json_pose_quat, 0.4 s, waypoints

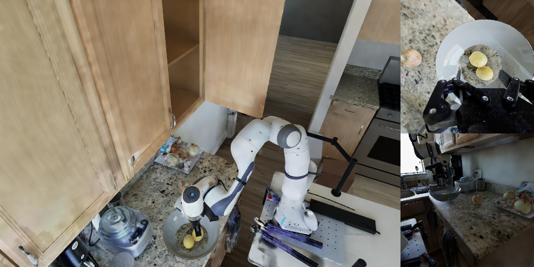R 408 354 152, 5 -20 -98, -61 77 -19, 87. Camera 114 932 1273, 33 -70 -64, -91 -42 0
{"arm": {"position": [0.408, 0.354, 0.152], "rotation": [0.010, 0.324, -0.940, 0.102], "gripper": 0.087}}

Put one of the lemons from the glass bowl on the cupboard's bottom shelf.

{"arm": {"position": [0.397, 0.359, 0.117], "rotation": [-0.028, 0.261, -0.960, 0.099], "gripper": 0.088}}
